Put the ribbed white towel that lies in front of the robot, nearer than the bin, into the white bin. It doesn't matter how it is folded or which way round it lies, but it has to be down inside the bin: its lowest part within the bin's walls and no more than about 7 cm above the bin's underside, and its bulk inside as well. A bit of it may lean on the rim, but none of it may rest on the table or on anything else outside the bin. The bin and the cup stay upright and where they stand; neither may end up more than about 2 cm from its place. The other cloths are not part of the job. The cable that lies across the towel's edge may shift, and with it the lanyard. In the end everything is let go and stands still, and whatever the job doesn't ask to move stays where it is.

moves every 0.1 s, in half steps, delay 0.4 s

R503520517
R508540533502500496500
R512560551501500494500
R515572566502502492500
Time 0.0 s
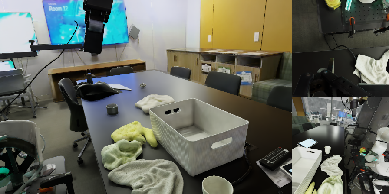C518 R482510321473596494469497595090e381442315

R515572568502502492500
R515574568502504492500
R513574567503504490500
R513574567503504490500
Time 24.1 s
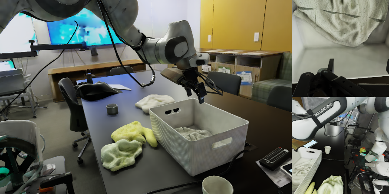C518 R554574451525595518464492593089e451477366

R472494485497498510500
R473496486497498510500
R472494488497498510500
R474494489498498508500
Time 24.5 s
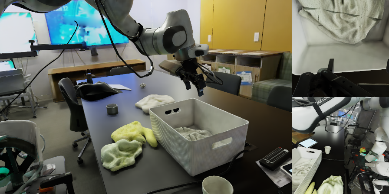C518 R553567449525595518464492593089e448472364

R478492491499498506500
R483492494
R488496496
R496498498
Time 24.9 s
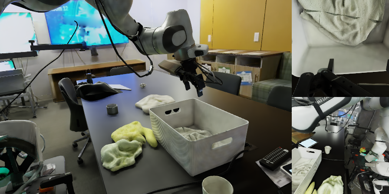C518 R551567448523596516464493593089e448472364

R500502500
R502504501
R504502502
R503502504
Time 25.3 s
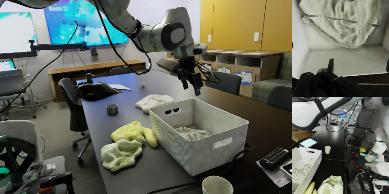C518 R549566447521596516464492593089e447470363

R504500505
R504500505
R504500505
R504500505
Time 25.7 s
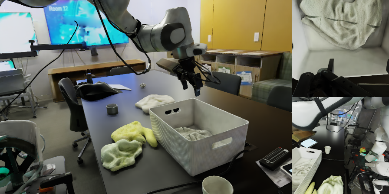C518 R549566447520597516463492593089e447470363

R505500503
R505500503
R505500503
R505500503
R505500503
R505500503
R505500503
R504502502
R504502502
R504502502
R504502502
R504502502
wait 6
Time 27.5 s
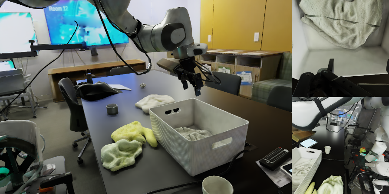C518 R549566447521596516463492593089e447470363

hold
hold
hold
hold
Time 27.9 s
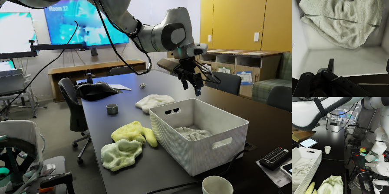C518 R549566447521596516463492593089e447470363

done
